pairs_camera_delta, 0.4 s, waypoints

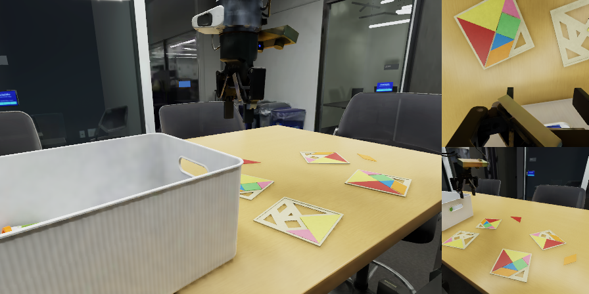R 36 -61 543, 1 97 24, 50 20 -84, 70. Camera 273, -2 -97 -26

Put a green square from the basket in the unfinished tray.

position x=-106 y=+35 z=-114 rotation rx=+0.8 ry=-8.4 rz=-2.7 grip=-1
